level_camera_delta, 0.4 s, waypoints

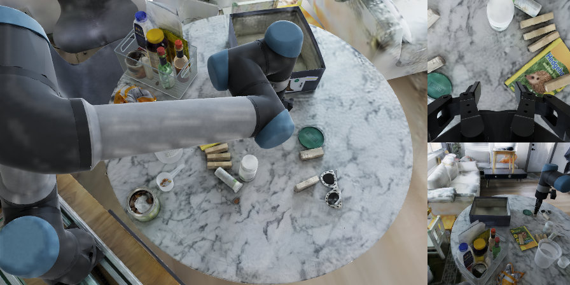R 137 719 453, -1 100 0, -97 -1 25, 48. Camera 885, 0 89 45, 100 0 0

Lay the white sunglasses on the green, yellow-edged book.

R627532405500487500505
